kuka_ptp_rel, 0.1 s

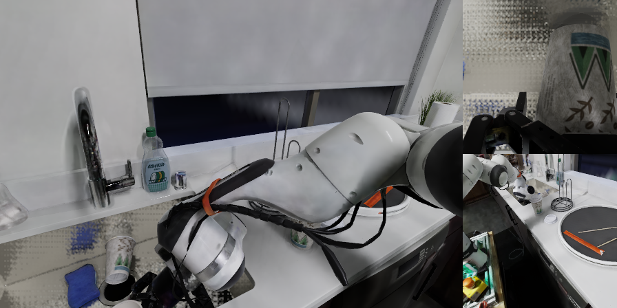R joints 32 69 21 -75 70 153 -125, 472 645 -101, -12 79 -61, -99 -14 2, 84. Camera 135 556 462, 84 -36 -41, -37 -93 4

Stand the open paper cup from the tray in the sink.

PTP_REL {A1 -0.04, A2 -1.23, A3 -0.57, A4 -1.61, A5 -0.36, A6 0.44, A7 0.60}
GRIP(84.2)
